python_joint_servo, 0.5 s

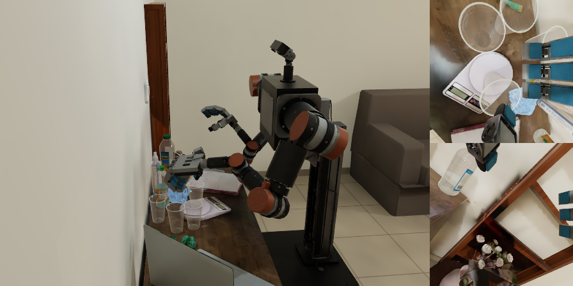R joints 87 -89 40 79 -116 -115 -40, 315 -455 230, 85 4 -52, -8 100 -6, 133, tips -101 -37 149, -158 -193 132, -130 -212 129, -101 -231 127. L joints -117 -73 -32 108 -157 48 -69, 462 156 170, -21 -21 -95, 96 11 -24, 25, tips -100 69 134, -93 105 129, -66 120 127, -38 130 118. Camera 523 1775 936, -10 -93 -34, -99 11 0
right.servo_j([1.511, -1.553, 0.697, 1.371, -2.023, -2.011, -0.702])
right.gripper.move(0.133)
right.move_thumb(-0.101, -0.037, 0.149)
right.move_index(-0.158, -0.193, 0.132)
right.move_middle(-0.130, -0.212, 0.129)
right.move_ring(-0.101, -0.231, 0.127)
left.servo_j([-2.045, -1.273, -0.559, 1.881, -2.745, 0.834, -1.206])
left.gripper.move(0.025)
left.move_thumb(-0.100, 0.069, 0.134)
left.move_index(-0.093, 0.105, 0.129)
left.move_middle(-0.066, 0.120, 0.127)
left.move_ring(-0.038, 0.130, 0.118)

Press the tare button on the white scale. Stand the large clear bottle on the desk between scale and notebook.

right.servo_j([1.685, -1.662, 0.692, 1.601, -1.872, -1.570, -1.287])
right.gripper.move(0.110)
right.move_thumb(-0.101, -0.043, 0.147)
right.move_index(-0.145, -0.176, 0.140)
right.move_middle(-0.117, -0.195, 0.137)
right.move_ring(-0.089, -0.213, 0.135)
left.servo_j([-2.110, -1.144, -0.348, 1.922, -2.482, 0.462, -1.136])
left.gripper.move(0.085)
left.move_thumb(-0.102, 0.056, 0.141)
left.move_index(-0.116, 0.142, 0.143)
left.move_middle(-0.088, 0.158, 0.142)
left.move_ring(-0.057, 0.167, 0.137)
